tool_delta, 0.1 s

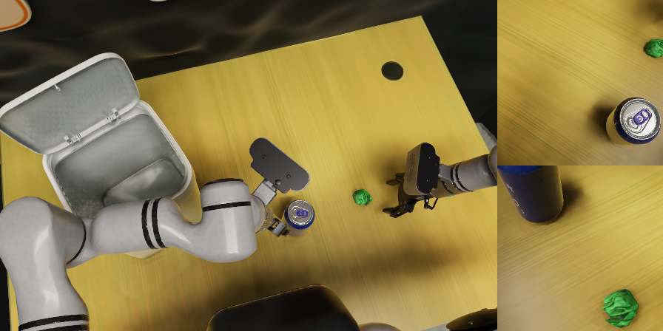R 329 915 253, -34 94 8, 23 0 97, 64. L 37 766 175, 19 96 21, 74 0 -67, 64. Camera 977, 0 94 34, 100 0 0

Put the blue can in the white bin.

R500500500 L506517530499499502501
